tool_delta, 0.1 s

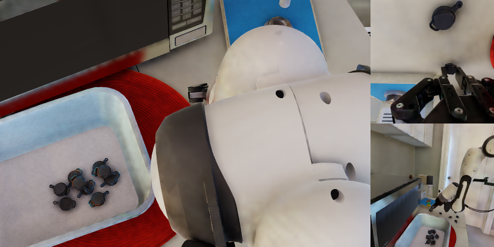R 67 932 571, -5 80 60, -99 1 -10, 22. Camera 954, 0 88 47, 100 0 0

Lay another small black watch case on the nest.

R453471458499500501490
